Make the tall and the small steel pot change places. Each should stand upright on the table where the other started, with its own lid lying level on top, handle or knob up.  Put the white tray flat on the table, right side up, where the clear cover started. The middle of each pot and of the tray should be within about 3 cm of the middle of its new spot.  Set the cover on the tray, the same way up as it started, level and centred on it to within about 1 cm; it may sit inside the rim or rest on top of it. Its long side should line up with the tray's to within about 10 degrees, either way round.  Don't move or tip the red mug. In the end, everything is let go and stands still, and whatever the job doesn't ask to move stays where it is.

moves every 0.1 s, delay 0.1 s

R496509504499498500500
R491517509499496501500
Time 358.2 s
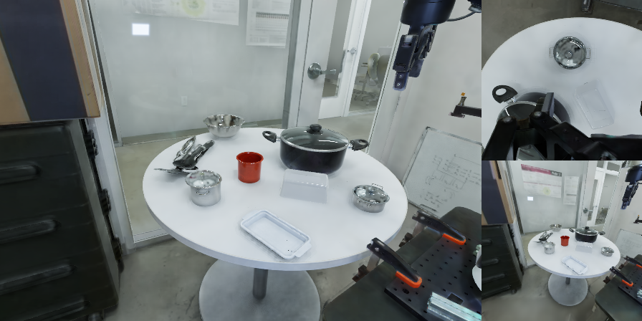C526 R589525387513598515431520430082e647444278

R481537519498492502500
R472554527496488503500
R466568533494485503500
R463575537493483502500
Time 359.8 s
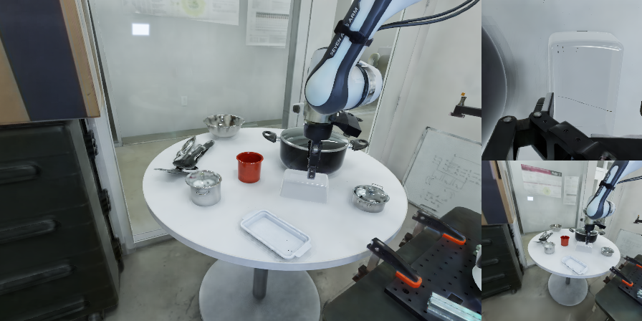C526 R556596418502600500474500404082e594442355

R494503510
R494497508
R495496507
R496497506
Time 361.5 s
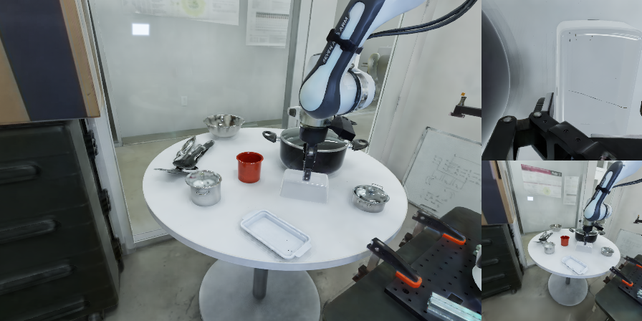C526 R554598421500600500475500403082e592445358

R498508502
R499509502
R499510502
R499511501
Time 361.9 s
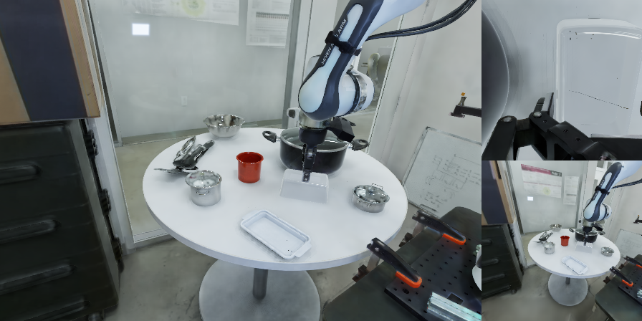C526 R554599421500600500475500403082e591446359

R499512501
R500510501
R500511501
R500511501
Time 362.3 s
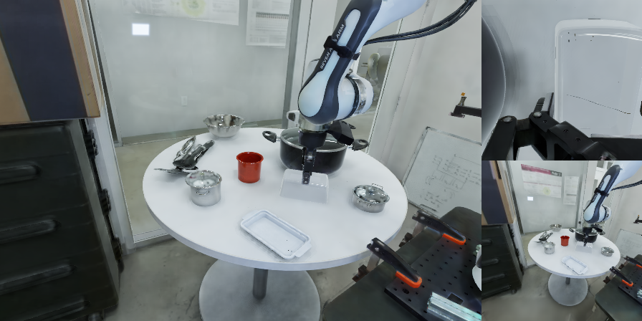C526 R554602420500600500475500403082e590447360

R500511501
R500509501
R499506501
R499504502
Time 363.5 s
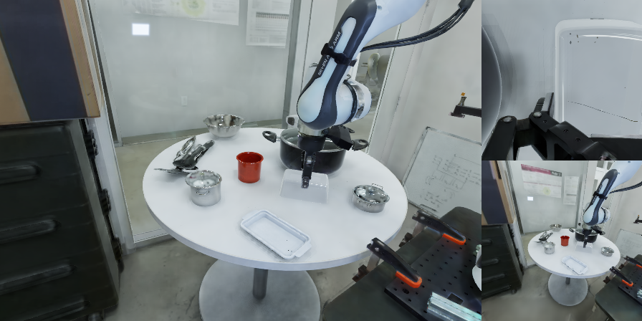C526 R554605421500600500475500403082e589449362

hold
R501499499499500501460
R501499499499500501460
R501499500500500500460
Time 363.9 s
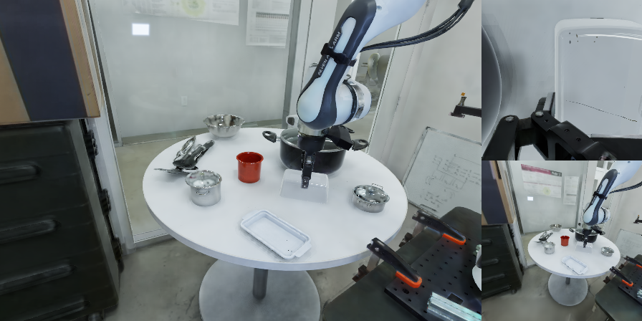C526 R553605421500600500475500403079e589449362

R501499499500500500460
R501499498500500500460
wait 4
R501490498
R501481498
R497469491500502500490
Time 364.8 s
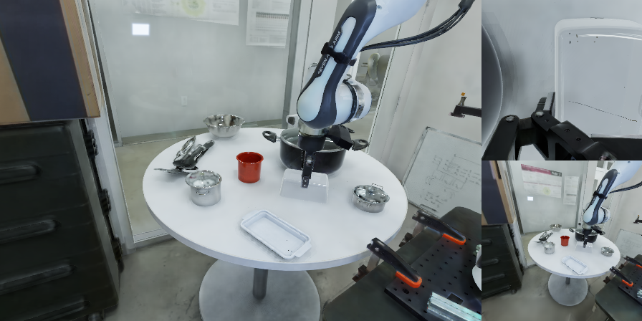C526 R553604421499600500475500403079e590448362

R493459483499504499490
R484463464499510499490
R476471449499515499490
R470482434499519498490
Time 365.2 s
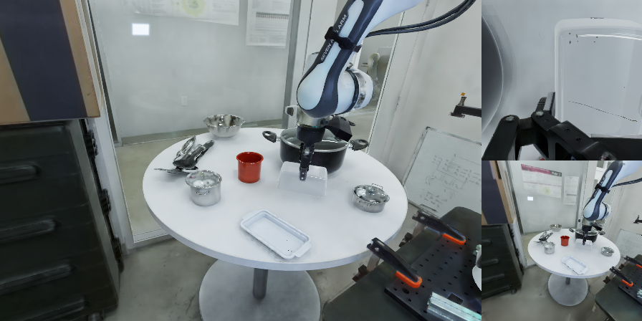C526 R549597418498600500470500405079e591444356

R468489427499522498490
R467492426500523498490
R467493428501524498490
R467492432501524499490
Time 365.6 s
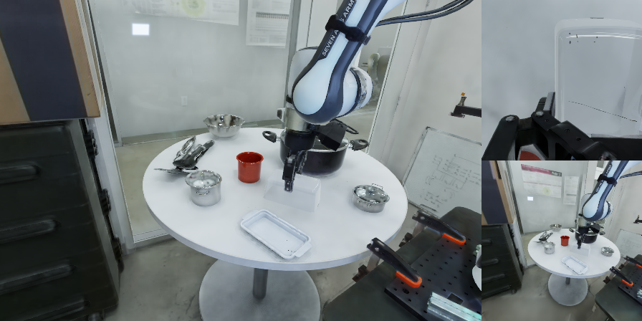C526 R538595396499600498452498412079e589440346

R467492434502524499490
R473496446502521499490
R478499455502518499490
R488508474502513500490
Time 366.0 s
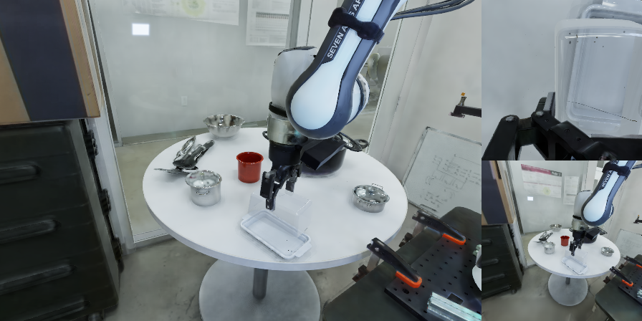C526 R526594375500600498435498424079e586439339

R495515489502509500490
R500515499502505499490
R501512502501504499490
R500507502501503499490
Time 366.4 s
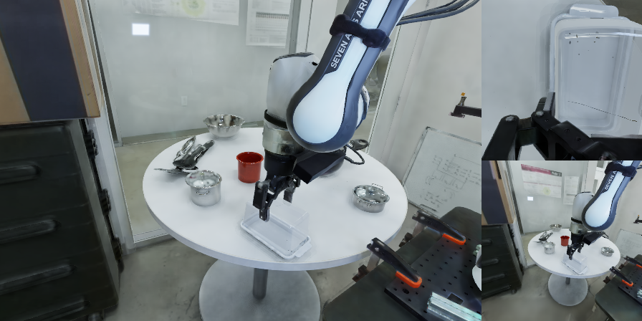C526 R524597370499600498430498429079e583440337

R498503503
R497501503
R497501503
R498501503
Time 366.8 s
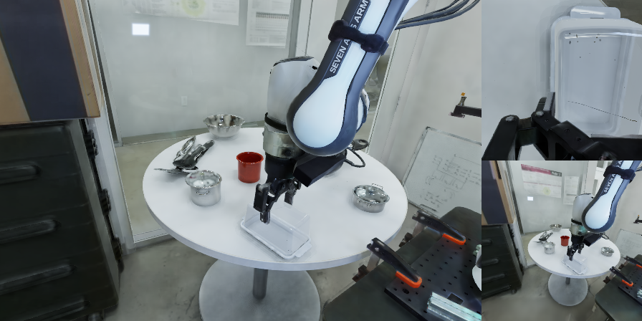C526 R525598370500600499429499430079e582441337

R498501502
R498501502
R498501501
hold
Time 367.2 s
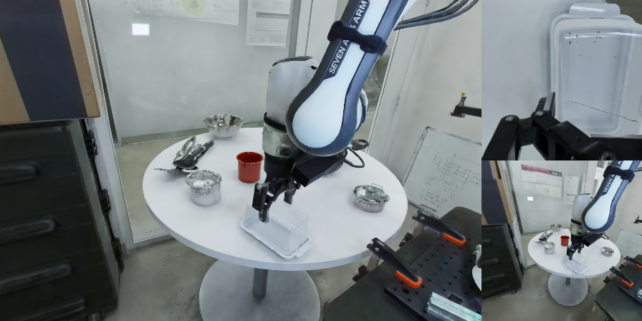C526 R524598370500600499428499431079e582441337

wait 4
R500501500
R498503501
R499505501
R500507501
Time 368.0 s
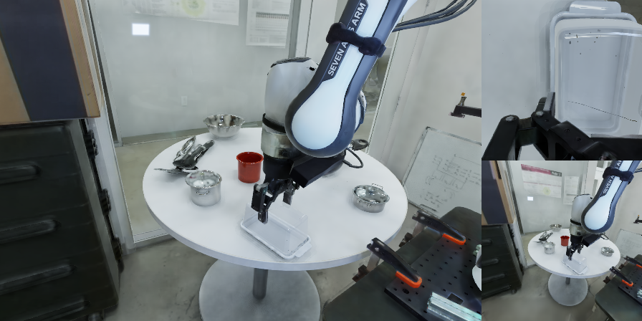C526 R524598371500600500428500431079e581441337

R501506500
R501504500
hold
hold
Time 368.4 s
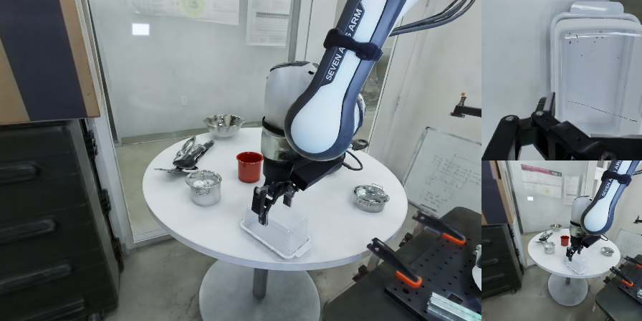C526 R524600371501600499428500431079e580442338

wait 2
R500501500
R499502500
R500504500
R500505500
R500504500
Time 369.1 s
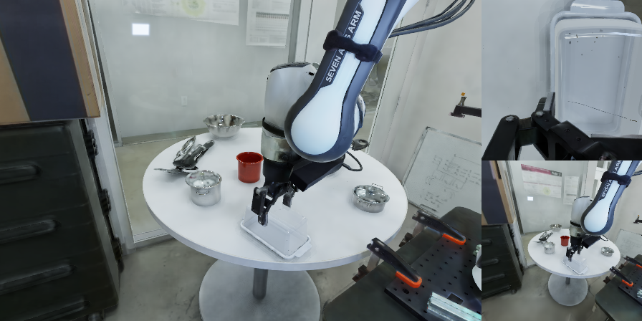C526 R524600371500600500428500431079e580442338

R500503500
hold
hold
hold
R500501500500500500514
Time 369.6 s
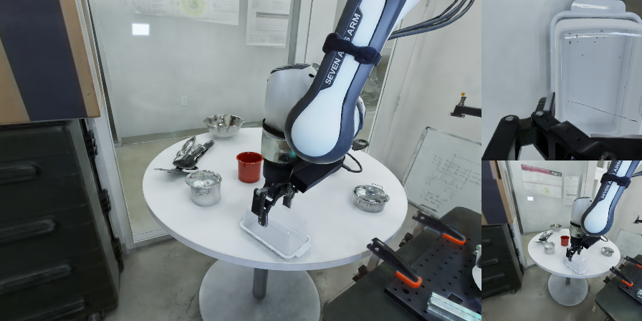C526 R524601371500600500428500431079e579443338

R500500500
R501495499
R502490498
R502479498
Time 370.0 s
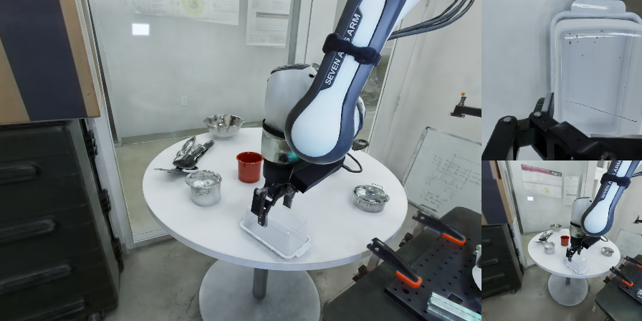C526 R524601371500600500428500431082e579442338

R502468498
R501462499499496499500
R501460499498492498500
R494469503497481495500
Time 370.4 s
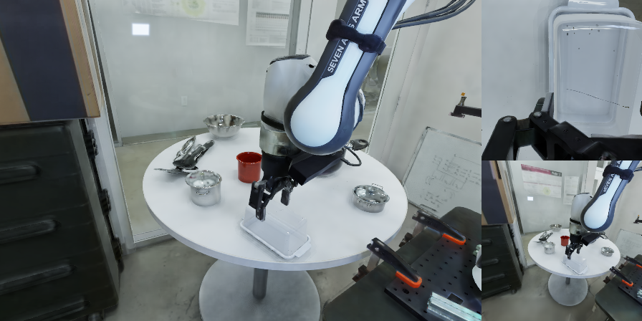C526 R522596371499600500429499430082e582441337

R487479508495471493500
R479488512495462490500
R473494515495457489500
R469499517496454487500
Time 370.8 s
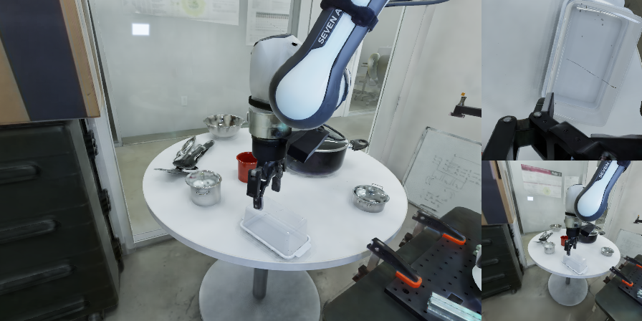C526 R518589373505600497451500413082e584439337

R467502517496452487500
R465504518497452486500
R465503518499452486500
R464502519501452485491
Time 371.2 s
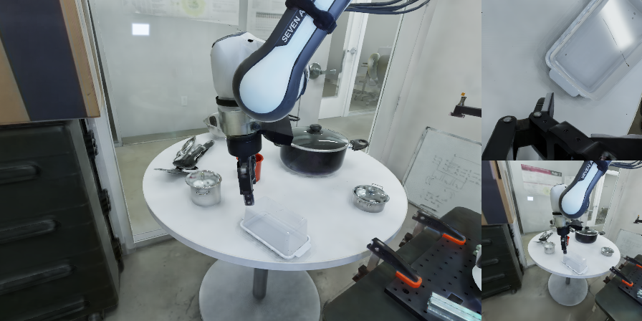C526 R509589378517599500496501400082e577445340

R464501519502452486491
R464500519504452486504
R463500519506452486508
R463499518507452487500
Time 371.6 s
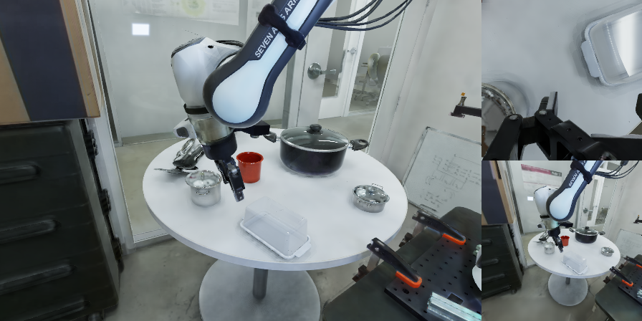C526 R499590383525596514544501410078e569451342

R463498518508452488500
R463497518510453489500
R463496519511453490500
R463496518512454492500
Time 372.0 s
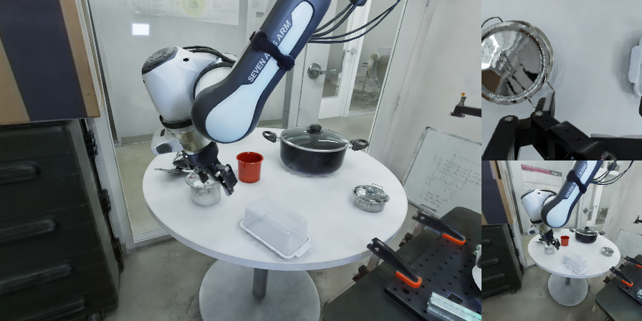C526 R488590389523591534581501441080e563457341

R463496517511455494500
R470496515510463496500
R477496512508471497500
R486495508505482498500
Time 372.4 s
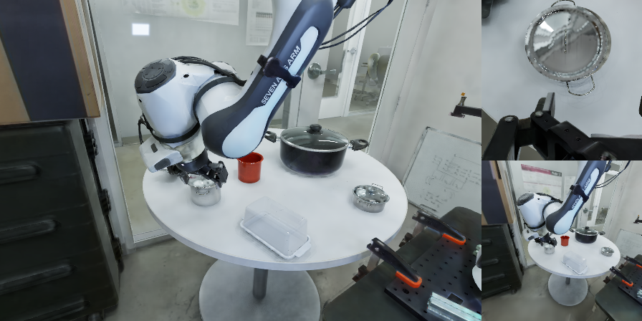C526 R479590393510586550598501479080e561459341

R492495504503490499500
R495494501502494499500
R496494500502496499500
R497494500502497500500
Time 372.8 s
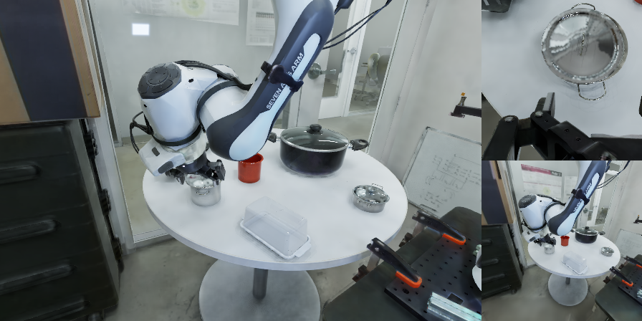C526 R477591394506585552599500488080e561460341

R497494501502497500500
R497495501
R499495500
R500496500
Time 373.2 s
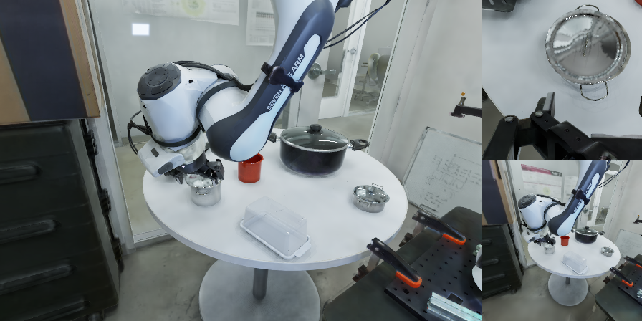C526 R476590394505584554600500491080e560459340

R500496500
R501497501
R501498500
hold
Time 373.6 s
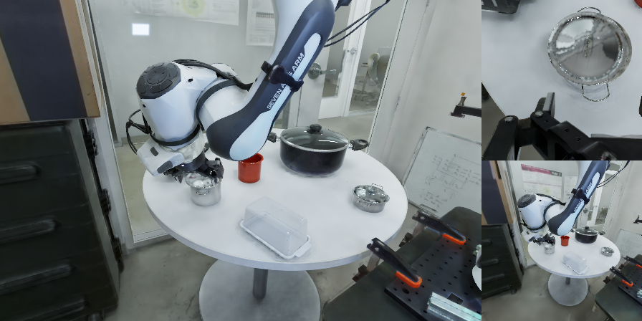C526 R475589395505584554600500491080e560459339

R502500499
R502501499
R502501499
R502501499
R502501499
R502501499
R502501499
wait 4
R498501502500505500500
R496503504500510500500
R496517505500511500500
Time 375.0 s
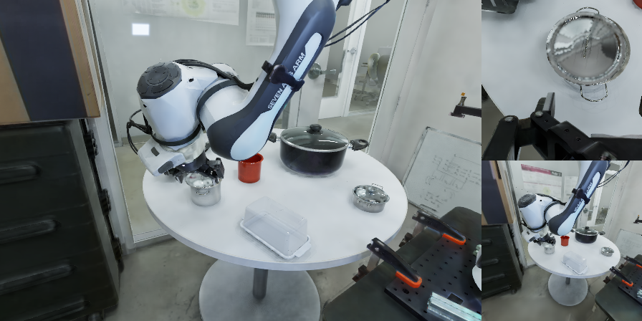C526 R476589395505584554600500491080e560459339

R495532506500511500500
R494548506500508500500
R494559506500507499500
R494552514500505500500
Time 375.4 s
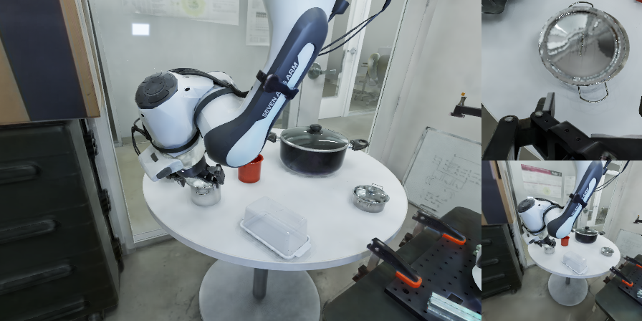C526 R477595395509584554599500484080e558463340

R492542521500503501500
R491527527501502502500
R491517529501502502500
R491511526
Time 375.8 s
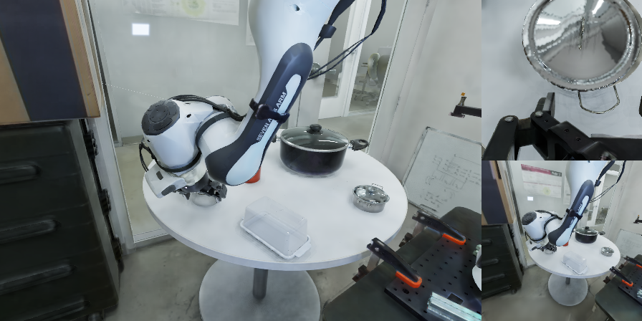C526 R478606399511584553598499482080e554470343

R492508522
R492508518
R493508516
R493508516
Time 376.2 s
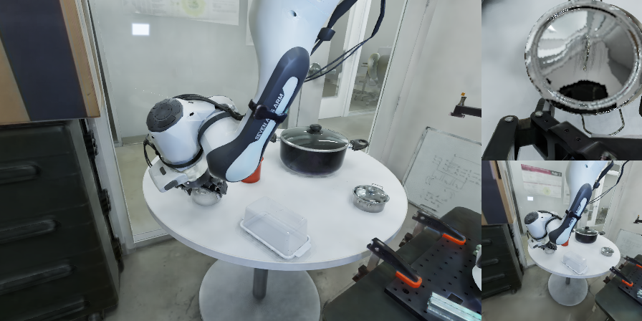C526 R478606404511584553598500480080e554471345

R494509516
R493509514
R493509512
R493509509500499500488
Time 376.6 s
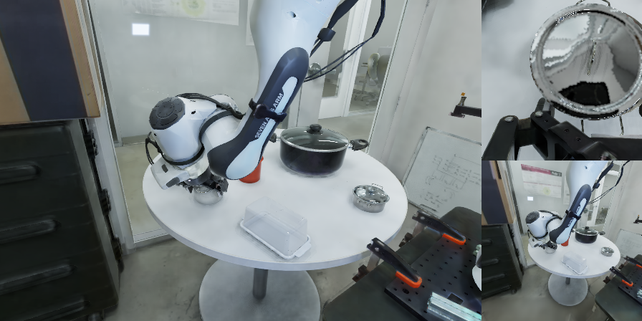C526 R479606407511584553598500480080e554472346

R492509507500499500488
R493509507500499500491
R493509506500500500495
R494509506500500500495
